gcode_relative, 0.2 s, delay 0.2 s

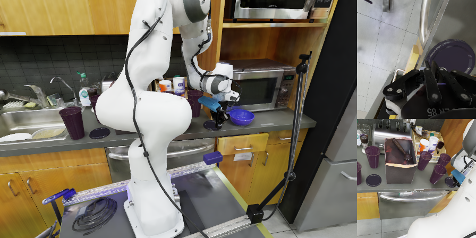R 320 -450 169, 1 -1 -100, 99 14 0, 10. Camera -459 74 710, 82 -31 -48, -35 -94 0

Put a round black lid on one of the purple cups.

G91 G1 X-9.3 Y3.2 Z44.1 A0.0 B0.0 C0.0 S0.3
